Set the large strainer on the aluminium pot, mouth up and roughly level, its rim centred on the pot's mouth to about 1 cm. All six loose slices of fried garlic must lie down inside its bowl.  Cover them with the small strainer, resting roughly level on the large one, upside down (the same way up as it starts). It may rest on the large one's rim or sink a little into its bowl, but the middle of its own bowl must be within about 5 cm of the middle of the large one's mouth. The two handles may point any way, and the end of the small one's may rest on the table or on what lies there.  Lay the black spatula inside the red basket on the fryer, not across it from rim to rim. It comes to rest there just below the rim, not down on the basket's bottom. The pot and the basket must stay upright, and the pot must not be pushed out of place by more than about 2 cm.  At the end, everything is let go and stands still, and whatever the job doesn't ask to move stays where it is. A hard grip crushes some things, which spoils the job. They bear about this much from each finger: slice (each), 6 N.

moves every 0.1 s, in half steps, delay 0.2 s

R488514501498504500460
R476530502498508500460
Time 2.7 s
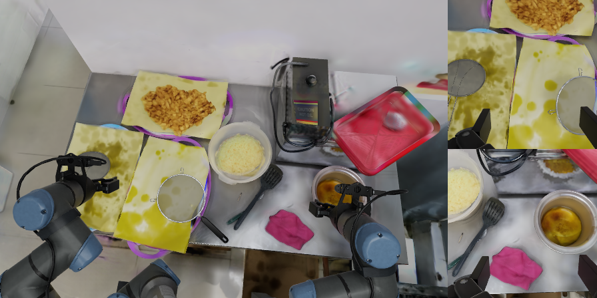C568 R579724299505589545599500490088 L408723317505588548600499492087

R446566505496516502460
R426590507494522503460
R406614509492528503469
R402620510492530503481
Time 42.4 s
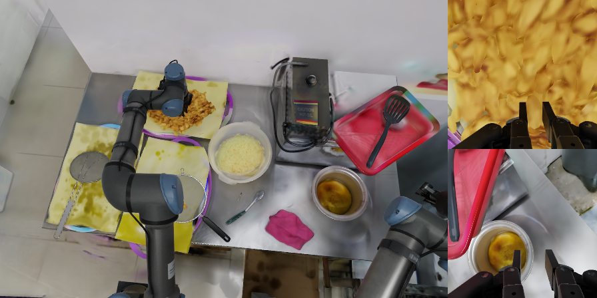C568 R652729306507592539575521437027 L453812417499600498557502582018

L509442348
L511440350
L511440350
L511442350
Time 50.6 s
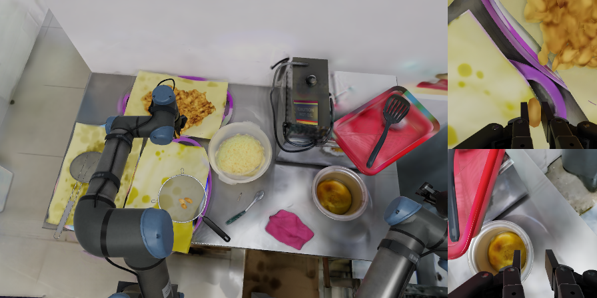C568 R652729306507592539575521437027 L449798382499600498571502570015

L520450341506500501500
L518458339510500503500
L516474338515500507500
L514484336517500508500
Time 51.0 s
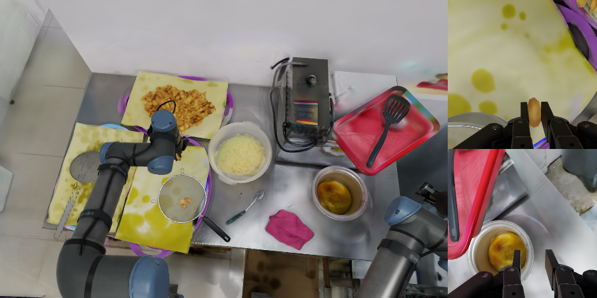C568 R652729306507592539575521437027 L454788350499600500571501570015

L506538359517500506500
L500580381515500505500
L493624428508500501500
L490634459
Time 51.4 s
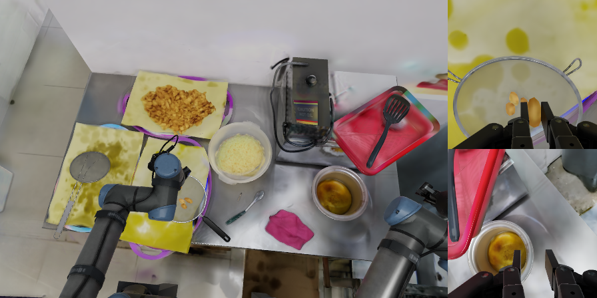C568 R652729306507592539575521437027 L455790326495599509572497570015

L490612485
L493580489
L498534496
L500514498
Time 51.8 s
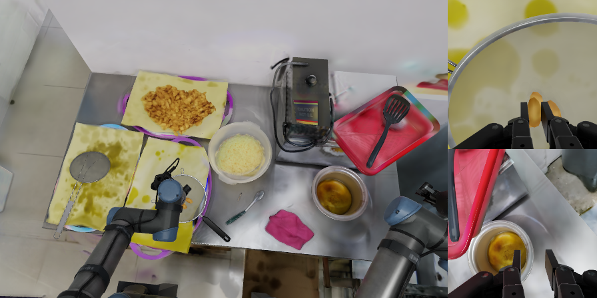C568 R652729306507592539575521437027 L453813318494599512572496570015

hold
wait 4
L500498502500500500506
L500498502500500500506
L500498502500500500506
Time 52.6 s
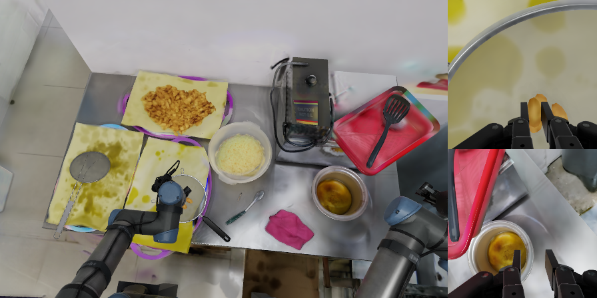C568 R652729306507592539575521437027 L453815317494599511572496570015

hold
L502480502
L505460506
L511410511
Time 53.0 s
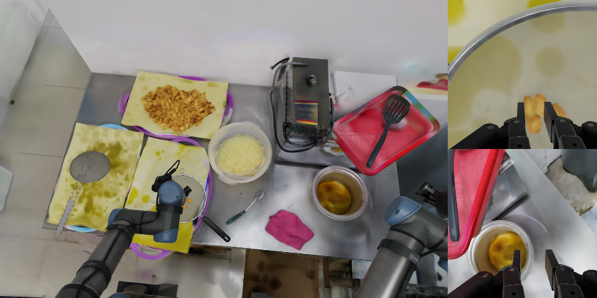C568 R652729306507592539575521437027 L453815317494599511572496570022

L516378515
L521362548498508500495
L522378580496516500495
L523434626492530499495
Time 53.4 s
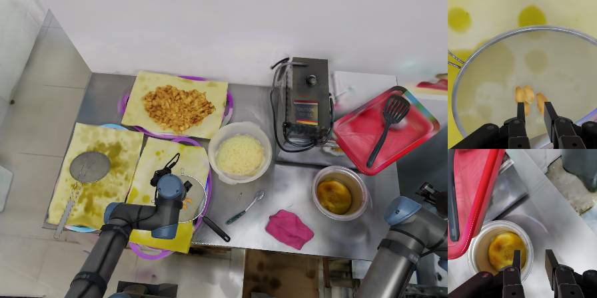C568 R652729306507592539575521437027 L456795321495599511572496569022

L521482647490538499500
L514526663488538499500
L510530662490532499500
L508542662492524499500
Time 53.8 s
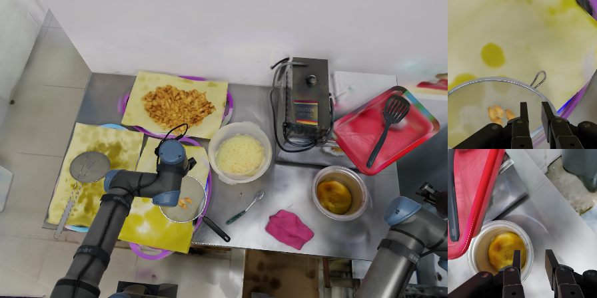C568 R652729306507592539575521437027 L460788346497600507585499553016

L508546660494518499500
L506552660496512498500
L506552658496510498500
L506554658496512500500
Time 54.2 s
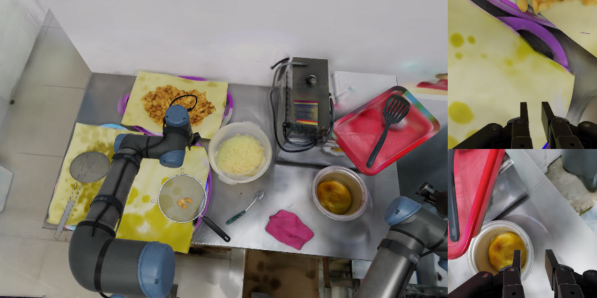C568 R652729306507592539575521437027 L462795375498600503591500542016

L506552658496512500500
L504554660496512500500
L504554658496510498500
L505554652496510498500
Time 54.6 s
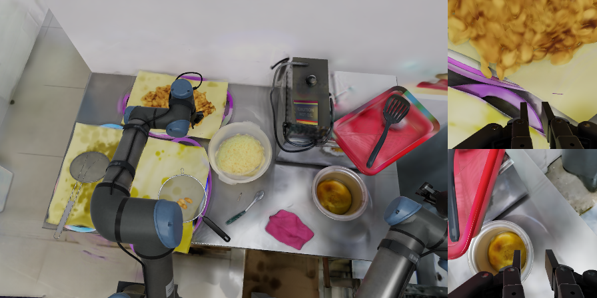C568 R652729306507592539575521437027 L463803404499600501594501535016

L504552644496510500500
L503540608498508500500
L500530576
L499518530
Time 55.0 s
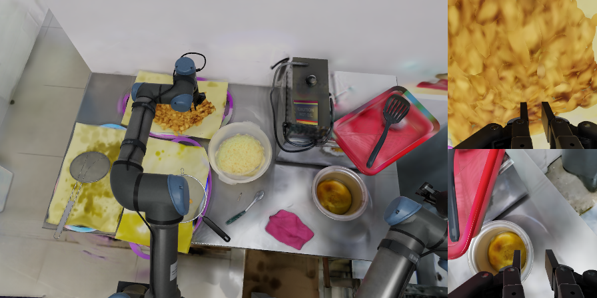C568 R652729306507592539575521437027 L464811428499600500595501530016

L497512514
L498506498
hold
L498504500
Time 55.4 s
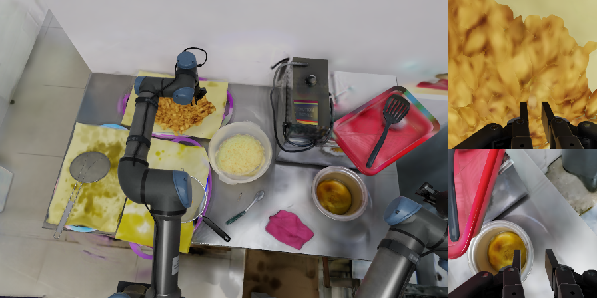C568 R652729306507592539575521437027 L464813434499600500596501529016

L498504500
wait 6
L500508500
L500514500
L500526500
L500530500
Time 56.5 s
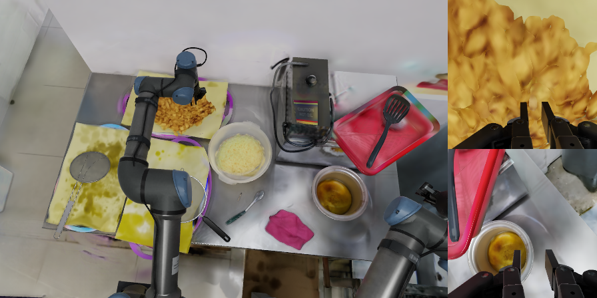C568 R652729306507592539575521437027 L464814435499600499596501529016

L500530500
L500524500
L500514500
L500506500
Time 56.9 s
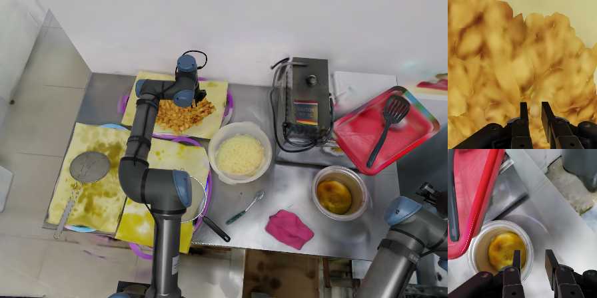C568 R652729306507592539575521437027 L464819435499600499596501529016

hold
hold
L500500500500500500493
L500500500500500500493
L500500500500500500493
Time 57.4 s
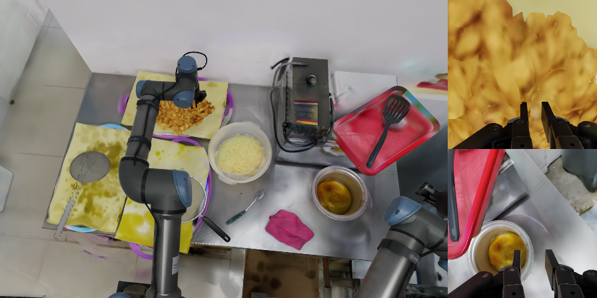C568 R652729306507592539575521437027 L464820435499600499596501529016

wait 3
L500484498
L500466496
L498442462
L497426430
